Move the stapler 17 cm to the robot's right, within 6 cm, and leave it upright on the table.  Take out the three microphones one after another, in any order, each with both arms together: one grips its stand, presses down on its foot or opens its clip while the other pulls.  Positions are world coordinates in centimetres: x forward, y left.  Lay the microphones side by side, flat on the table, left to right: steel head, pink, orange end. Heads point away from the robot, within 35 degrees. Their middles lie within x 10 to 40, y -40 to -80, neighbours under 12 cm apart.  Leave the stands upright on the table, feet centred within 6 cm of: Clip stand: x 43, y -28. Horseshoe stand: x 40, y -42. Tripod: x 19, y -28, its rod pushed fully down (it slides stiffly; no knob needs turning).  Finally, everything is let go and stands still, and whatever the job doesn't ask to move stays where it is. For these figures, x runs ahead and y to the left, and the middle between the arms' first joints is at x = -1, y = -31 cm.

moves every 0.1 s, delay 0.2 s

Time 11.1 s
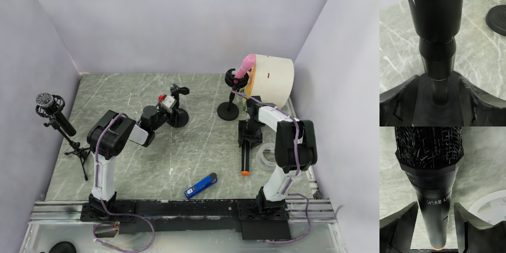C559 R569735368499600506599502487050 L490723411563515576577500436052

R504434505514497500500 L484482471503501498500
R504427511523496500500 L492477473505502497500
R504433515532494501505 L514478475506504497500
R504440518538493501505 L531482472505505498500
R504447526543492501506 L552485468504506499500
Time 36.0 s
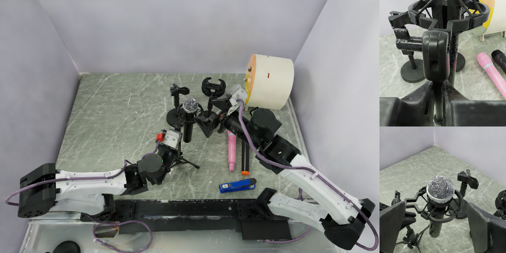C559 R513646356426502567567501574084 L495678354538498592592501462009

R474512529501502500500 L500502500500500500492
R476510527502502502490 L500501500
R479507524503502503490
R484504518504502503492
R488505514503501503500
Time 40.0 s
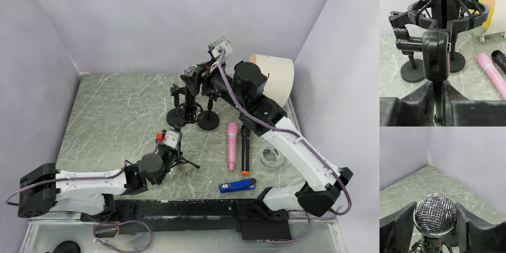C559 R500619374428498570570500572052 L495678354538498592592501462009

R516477500493500496490 L498496500
R529502500490503494490 L497493500
R541517501488505494490 L496490500
R554534500486509495490 L495489499500500500536
R562542496485512496490 L494487498500499500536
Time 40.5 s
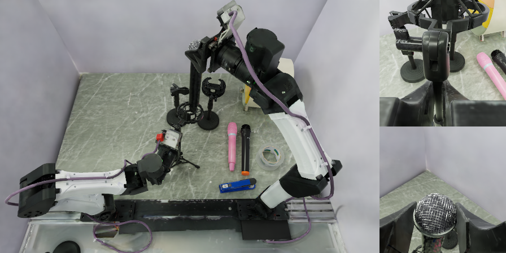C559 R505604377430502571571500570052 L495678354539498592592501461009

R558555487484514496490 L491486492501499500531
R549560484485515497490 L488481486502499499500
R537571484484516497490 L481473479503503499500
R532579489484519497490 L476471475502506500500
R528580493484523497490 L470464480501515503500
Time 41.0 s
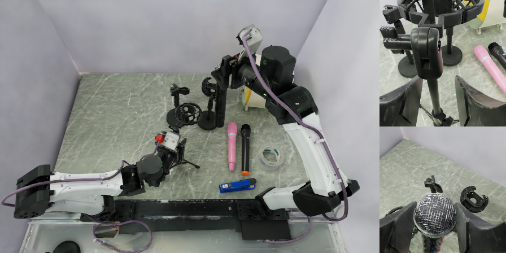C559 R525627377444524579582505556052 L495679350543502590590501457043

R525578495484526497490 L470458483500524506500
R519574495483529496490 L475454490498535510500
R516574496482532495490 L481447493498543511500
R514576498481534494490 L493451491497551513500
R513583498479535492490 L505462485496560515500
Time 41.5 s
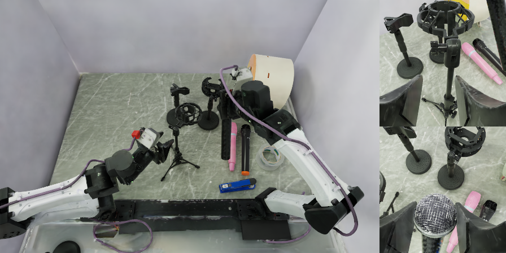C559 R534663372469551580594506533052 L483666346561503580580499439043

R514584501481531493490 L515469485497566516500
R514578503485526494490 L517463488498570513500
R514565509492518497490 L520460488501567508500
R509553517498513500490 L521461487504563503500
R506544525502509502490 L524472481506549499500
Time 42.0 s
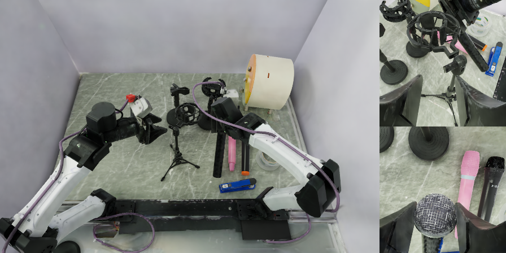C559 R536696371500572569600499501052 L483658351588524541543496410043

R505540531504507502490 L523486474508534498500
R503539531504505502490 L520486472511521496500
R502541529503503502490 L521484481514513496500
R501540524503501502490 L517485493514506496500
R500538520503500502490 L513487501513503496500
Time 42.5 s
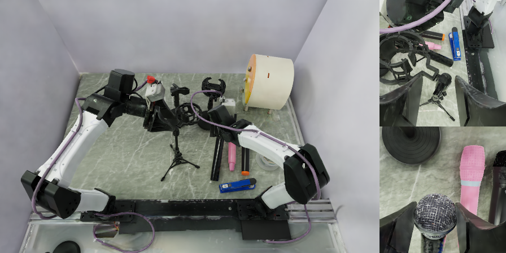C559 R538716378507574567600498493052 L492656349596528493496487401043

R499533515502500502490 L507488506513500496500
R499528513 L504489508512499497500
R499520510 L502489508512498497500
R500514508 L501488507512498498500
R501508506 L500488508512498498500
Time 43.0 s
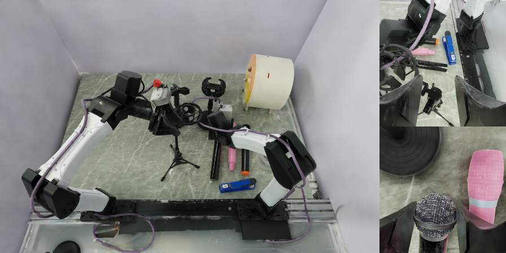C559 R538731382506573568600498493052 L496656346596526488490489401043

R502505505 L500488507512498498500
R503503504 L500488506511499498500
R503502503 L500488504510500498500
R504502502 L499489502507500498500
R504503501 L499489500505500498500
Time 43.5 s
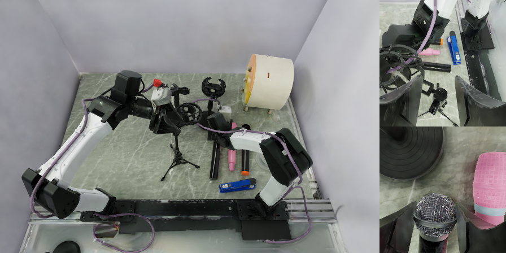C559 R537734384505572569600500493052 L496656348596526491492493401043

R504503501 L499491499503500498500
R503502500 L500495498
L500498499
hold
hold
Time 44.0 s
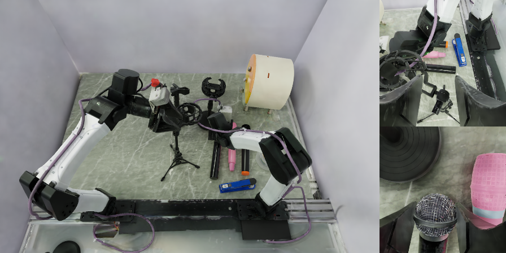C559 R538735384506572569600500492052 L496653348597525492492500400043

hold
hold
hold
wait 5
R499498501
R499498501
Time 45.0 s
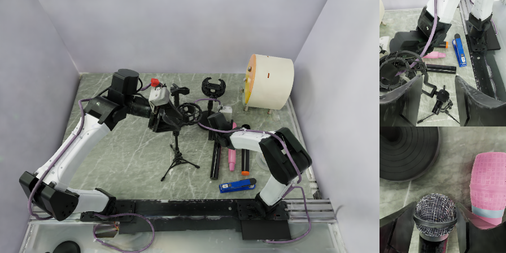C559 R539735384506573568600499492052 L496652348597525492492500400043

R499498501
R499498501
R499498501
R499498501
R499498501
hold
R499498501501500500514 L500501500500501500466
R499498501501500500511 L500501500500501500466
R499498501501500500510 L500501499500501500475
R499498501
hold
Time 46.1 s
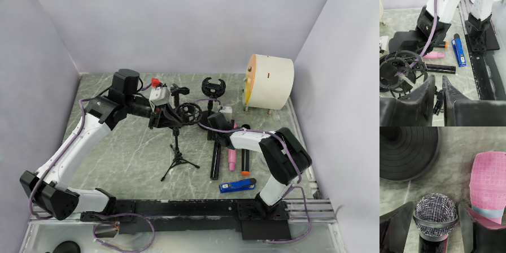C559 R539735384506573568600499492062 L496653348597525492492499400010

hold
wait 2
R500496498
R500494496 L499500498
R501484487 L499502497
R502474479501499500500 L499504496
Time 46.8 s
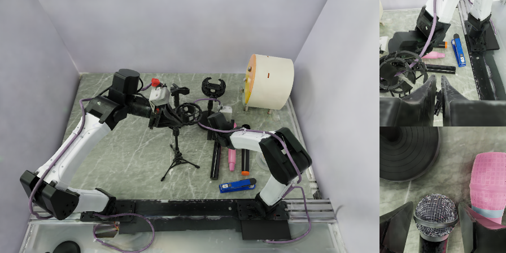C559 R538735384506573568600499492062 L496653348597525492492499400008

R508459470502497500500 L498511496
R515452464502496500500 L498517495
R529449462501494498513 L497524495
R540453461499490495513 L498526496503500499500
R545461465497488493519 L497534495
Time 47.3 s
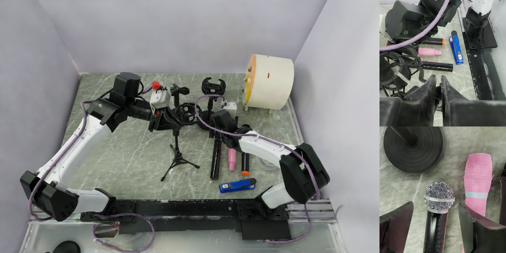C559 R539717379500567574600505495064 L496657347596525491491497400008

R546467469495486493510 L496546495
R534478476494486494508 L496559495494498504500
R520483481494486495500 L495572496489497507500
R506493487495488497500 L495585496483496510500
R500502490494490498500 L494593495480496512500
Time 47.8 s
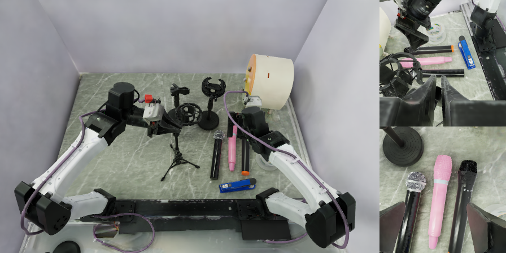C559 R555695370496562578600502503084 L496658344598516492489518402008

R497506494495493499500 L494599495477496513500
R497505496496495500500 L493601495477495514500
R496503499498497500500 L493600495477495514500
R497502500 L493601495477495514500
R497501500 L493600494477495514500
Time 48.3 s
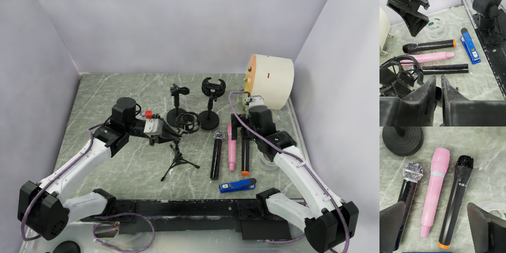C559 R557694367492565575599499511085 L496673344599514491488522403008

R497501500 L492598492478495514500
R498501501 L491591490478495513500
R498502501 L490584488479494513500
R500500500 L500500500500500500500
R500500500 L500500500500500500500
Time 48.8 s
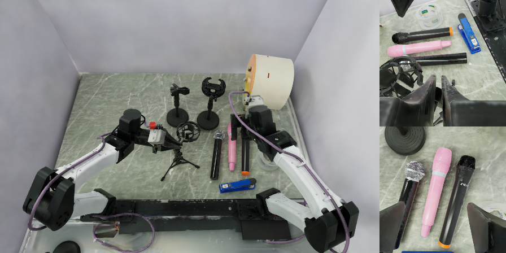C559 R556694367490566575599500513085 L496689345598514489486521403009

L499495501
L498501502497498502500
L499501502498498502500
L499500503
L500500503
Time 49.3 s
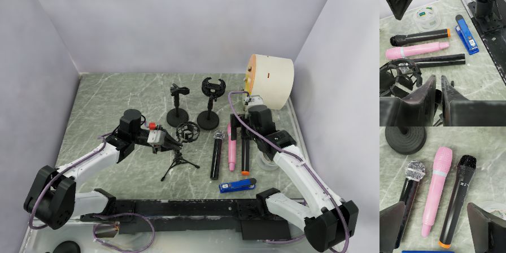C559 R556694367490566574599500513085 L496689344598513487484521404008

L500500503
L500500503
L500500503
L500500503
L500500503
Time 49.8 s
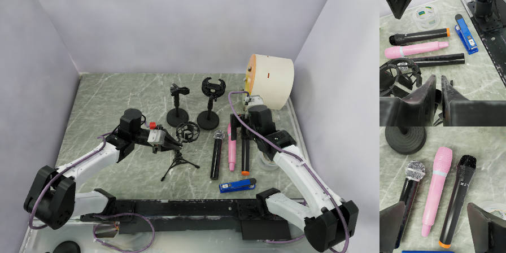C559 R556694367490566574599500513085 L496689344598513487484520403008

L500496503
L499492502
L497479502500497500500
L494468502500495499500
L485456504499487499515
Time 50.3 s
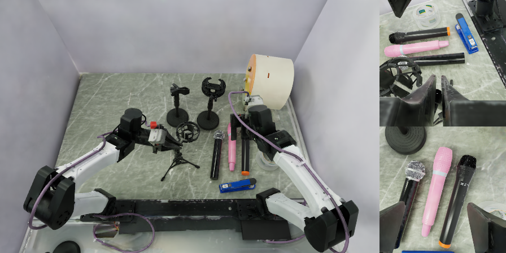C559 R556694367490566574599500513085 L496689344598515488486519403008

L476453505496480500515
L464460508490469501533
L456467511486461501523
L451476514482456502538
L448481517480452502523
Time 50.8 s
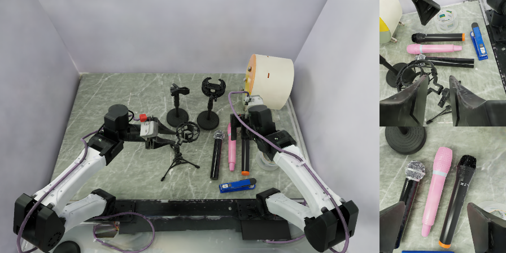C559 R556694367490566574599500513085 L489672346599514509506520402036

L451486518481455502535
L454492517482458501520
L464502515485467501514
L473505512489475501500
L483506510493484500500
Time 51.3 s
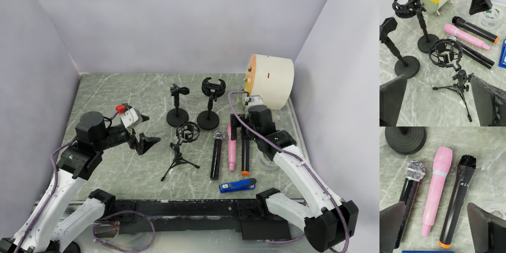C559 R556694367490566574599500513085 L472662349582520554554507416085

L491504507496491499500
L497499505499496498500
L500496504501498498500
L501495504
L502494503502500497500
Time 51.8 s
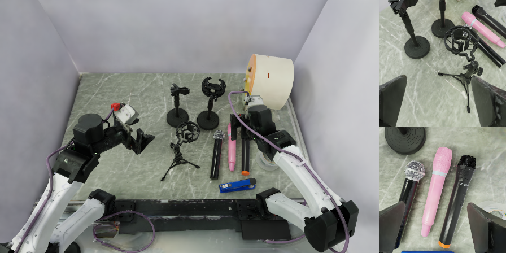C559 R556694367490566574599500513085 L466665350570528565568501426085

L502493503502500497500
L503493503502501497500
L503494503502501498500
L503493502503501498500
L502494502503501498500
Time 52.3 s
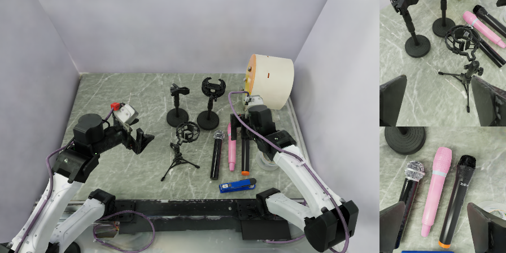C559 R556694367491566574599500513085 L466665351570528566569500427085

L502495502503501498500
L501497501
hold
L500503500
L500504500
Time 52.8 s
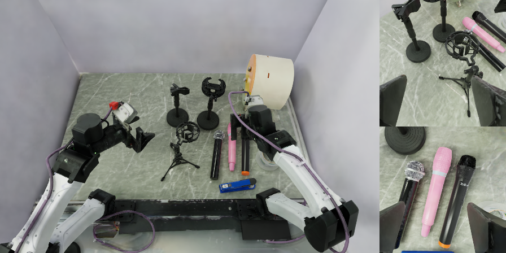C559 R556694367491566574599500513085 L467663351571525566568501427085

L500505500
L500505500
L500504499
L500503500
hold
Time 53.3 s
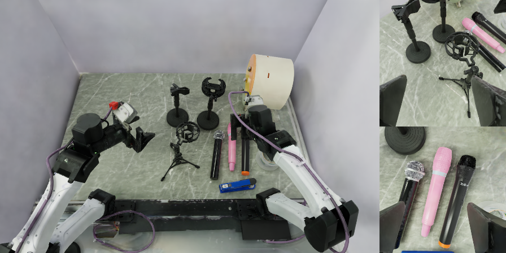C559 R556694367491566574599500513085 L467663351571524566568501427085

hold
hold
hold
hold
hold
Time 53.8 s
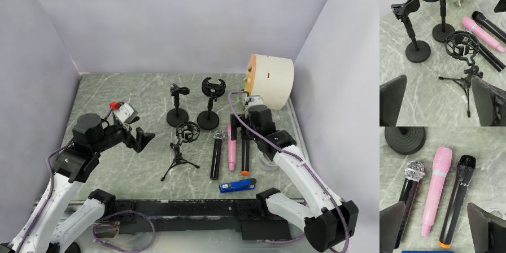C559 R556694367491566574599500513085 L467664351571525566568501427085

hold
hold
hold
hold
hold
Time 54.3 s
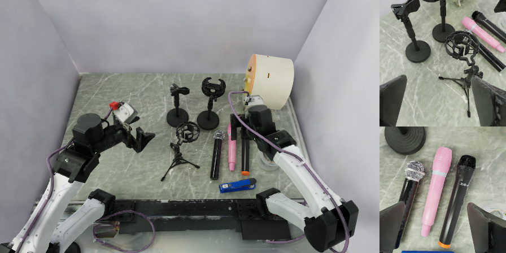C559 R556694367491566574599500513085 L467664351571525566568501427085

hold
hold
hold
hold
hold
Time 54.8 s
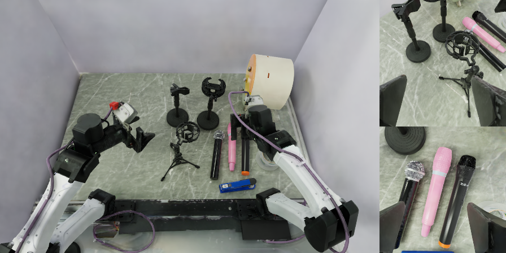C559 R556694367491566574599500513085 L467664352571525566568501427085

done
